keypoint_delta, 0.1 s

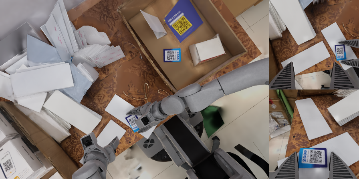R -2 1025 -98, -49 82 -30, -54 -1 84, 93. L -128 889 -181, -3 100 8, 90 0 43, 112. Camera 1050, 0 100 6, 100 0 0

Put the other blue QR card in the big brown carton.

R501503499500500498500501498 L500500500504500502496500498
